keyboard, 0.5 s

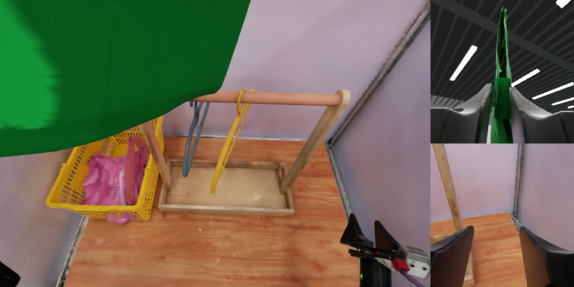R 379 569 160, 26 -20 94, 96 0 -27, 55. L -241 107 51, 9 -99 14, 82 0 -57, 23. Camera 949, 0 82 58, 100 0 0

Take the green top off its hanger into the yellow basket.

L> a27 r3 w8 i1 q14 l1 x23
